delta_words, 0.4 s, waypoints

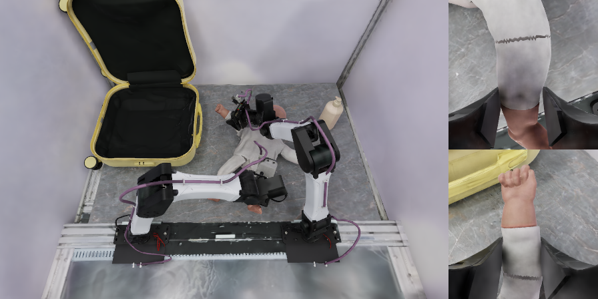R 16 843 651, -81 32 49, 50 -4 86, 43. L 108 861 310, 24 83 50, 92 -3 -39, 47. Camera 937, -1 86 50, 100 1 0

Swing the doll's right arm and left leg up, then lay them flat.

R right 22 up 48 near 15 tipaway 9 ccw 1 tipleft 13 close 17 L right 2 up 49 away 29 tipnear 1 cw 2 close 18
